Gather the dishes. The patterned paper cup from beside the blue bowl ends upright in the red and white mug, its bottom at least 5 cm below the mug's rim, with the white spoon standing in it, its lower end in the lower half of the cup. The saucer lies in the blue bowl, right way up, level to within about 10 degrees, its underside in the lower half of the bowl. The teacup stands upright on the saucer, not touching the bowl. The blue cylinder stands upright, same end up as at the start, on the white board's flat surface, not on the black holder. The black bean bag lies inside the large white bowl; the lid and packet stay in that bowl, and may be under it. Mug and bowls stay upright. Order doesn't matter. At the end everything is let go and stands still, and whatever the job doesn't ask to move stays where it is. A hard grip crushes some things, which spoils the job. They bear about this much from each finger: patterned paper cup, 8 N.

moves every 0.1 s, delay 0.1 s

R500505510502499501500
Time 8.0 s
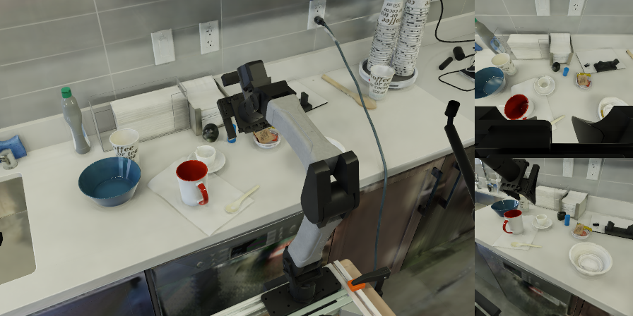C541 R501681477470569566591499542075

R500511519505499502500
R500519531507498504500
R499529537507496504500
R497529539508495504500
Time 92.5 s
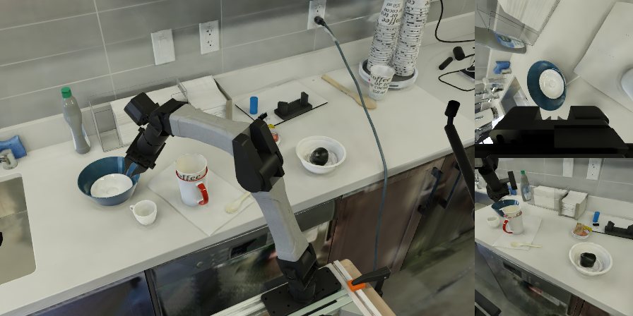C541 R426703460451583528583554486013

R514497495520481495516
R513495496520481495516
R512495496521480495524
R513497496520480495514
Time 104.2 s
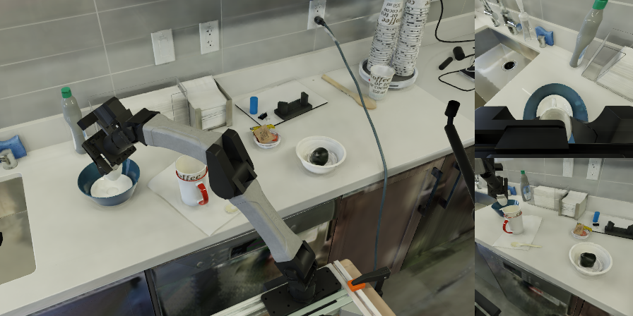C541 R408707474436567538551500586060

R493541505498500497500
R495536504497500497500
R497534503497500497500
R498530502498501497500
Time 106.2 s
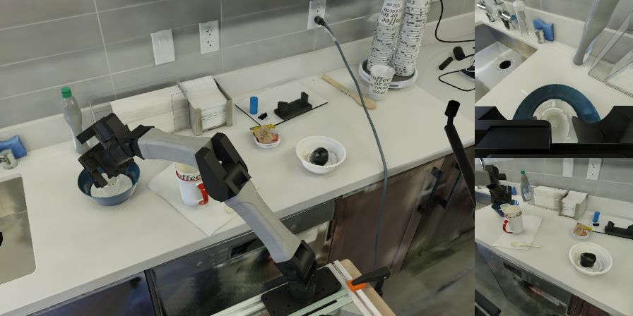C541 R403720477436566538551500586075

R505510499498501497500
R504503499
R502498500
R502498500
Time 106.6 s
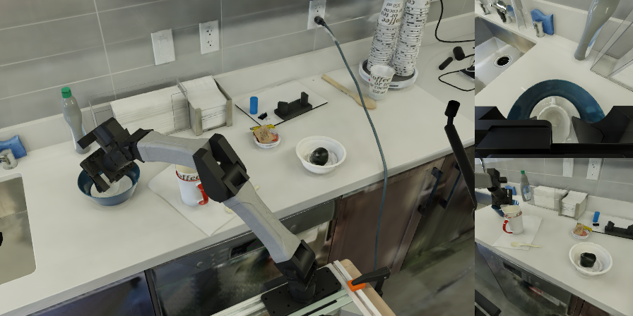C541 R403724477437569537551500586075

R501498499
R500497499
R499496500
R499496500
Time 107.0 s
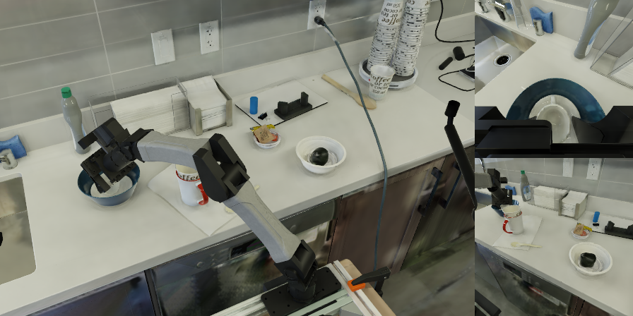C541 R404724476438570537551501586075

R498496500
R498495501
R498495501
R498496501
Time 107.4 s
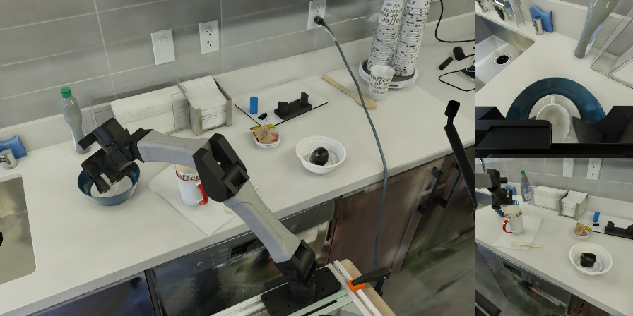C541 R404724476438570536551501586075

R498497500
R499498500
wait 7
R501487499
R503475498
R514460496498503500500
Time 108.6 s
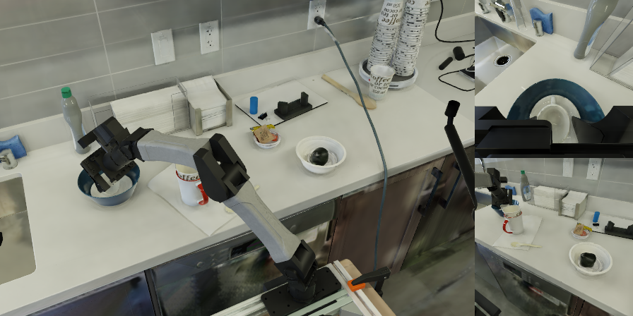C541 R404723476438569537551501586075

R526451494495507499500
R540455491492511498500
R548456492491515498500
R550460493491516499500
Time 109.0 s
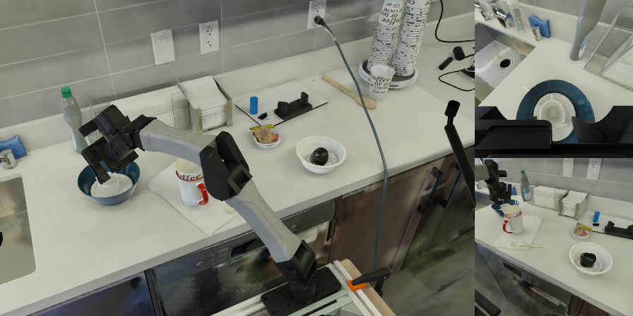C541 R409713475440571537556504583075

R551469493490517498500
R552480491488517496500
R550486489487517495500
R551487488487517494500
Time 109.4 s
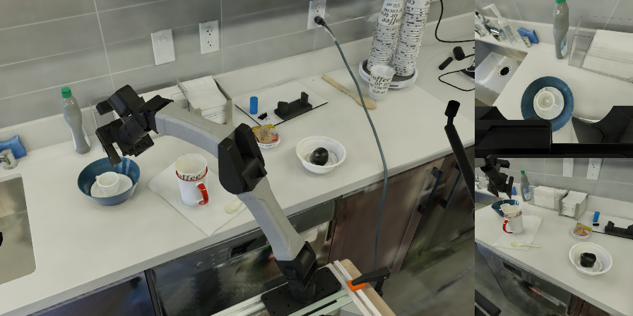C541 R421700475445573540568512572075

R552483487487517495500
R552481487488516496500
R553478488488517496500
R553478487488517496500
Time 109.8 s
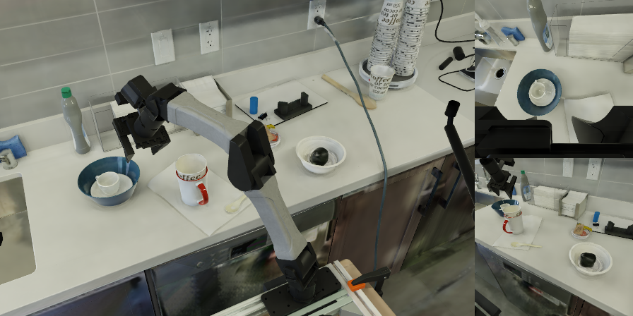C541 R433695473453579539579517559075

R550481487488517496500
R550481485489517497484
R551479484489517497484
R548480485490516498495
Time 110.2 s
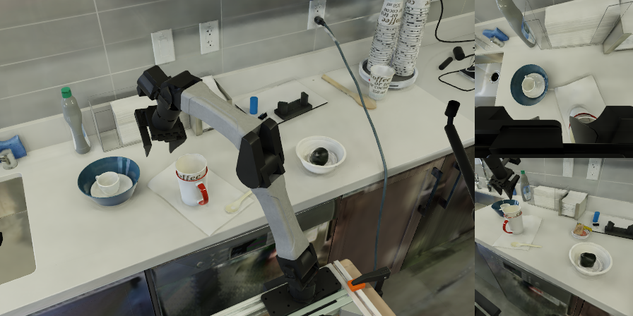C541 R447691471462585537588520543057

R549486483489517497492
R550492481488517497482
R544497481489515497500
R546503479488515497494
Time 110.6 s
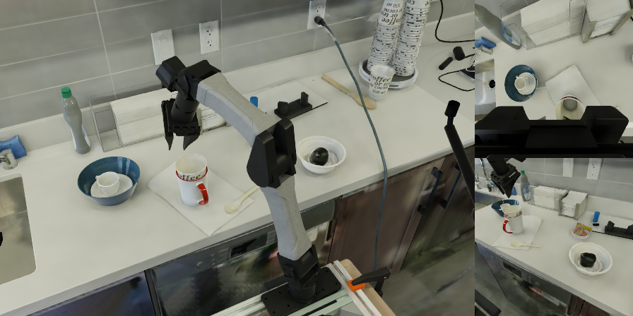C541 R460686469470588535594522525041

R545506480487516497485
R540507481488515498500
R540509483488516498500
R540512484487517499500
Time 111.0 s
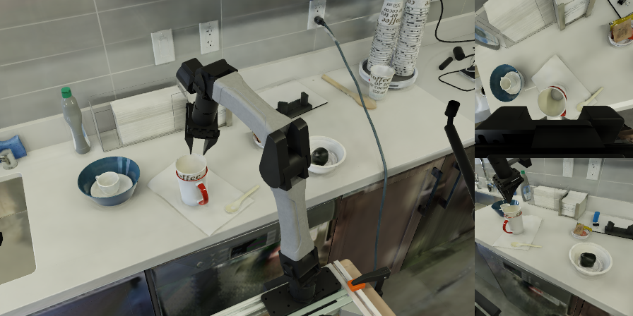C541 R473688466479593530598520507030

R532510485489514499500
R533513490488515499500
R532517493488516500500
R525515492489513500500
